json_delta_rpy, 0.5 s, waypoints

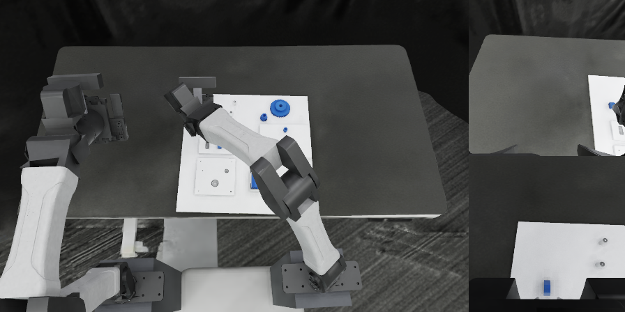R 435 42 51, 65 -3 -76, -4 -100 0, 22. L 339 249 225, 74 0 -67, 1 -100 1, 74. Camera -39 -22 909, 39 -2 -92, -5 -100 1

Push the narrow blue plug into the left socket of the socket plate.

{"right": {"position": {"x": 19.6, "y": -0.1, "z": -19.6}, "rotation": {"roll": -0.4, "pitch": 0.4, "yaw": -1.0}, "grip": 0.31}, "left": {"position": {"x": 0.0, "y": 0.0, "z": -0.1}, "rotation": {"roll": 0.0, "pitch": 0.1, "yaw": 0.0}}}
